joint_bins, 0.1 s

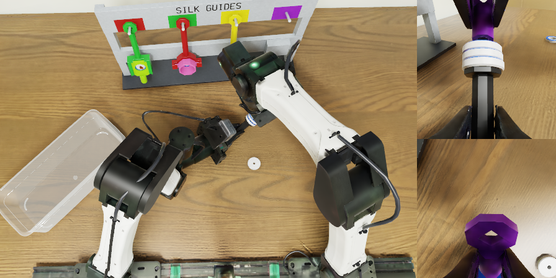R joints 29 118 99 -69 18 88, 383 -105 117, 17 -26 -95, -88 -48 -3, 17. L joints -29 126 37 78 31 7, 351 -46 58, 48 -86 -19, -87 -48 -1, 15. Camera 43 39 904, 32 -1 -95, -2 -100 0

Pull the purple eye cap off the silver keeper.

125 127 129 128 136 128 0 128 131 126 127 127 127 0
